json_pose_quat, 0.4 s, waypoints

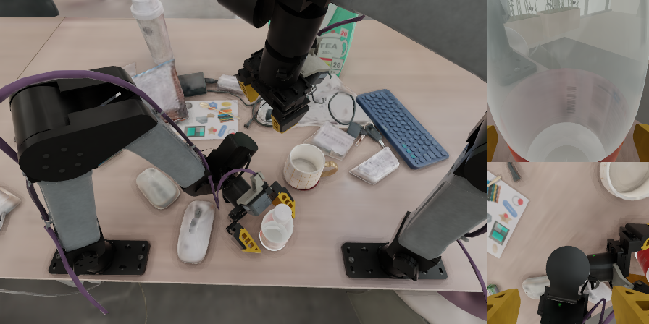R 214 -37 232, 11 13 -99, -77 -61 -16, 62. L 49 -60 50, -71 -68 -18, -69 72 1, 93. Camera -83 -5 550, 51 2 -86, 1 -100 -1
{"right": {"position": [0.214, -0.037, 0.232], "rotation": [0.080, -0.898, 0.431, -0.020], "gripper": 0.062}, "left": {"position": [0.049, -0.060, 0.050], "rotation": [0.596, 0.289, -0.710, 0.238], "gripper": 0.093}}

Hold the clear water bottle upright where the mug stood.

{"left": {"position": [0.049, -0.060, 0.049], "rotation": [0.596, 0.291, -0.710, 0.237], "gripper": 0.087}}
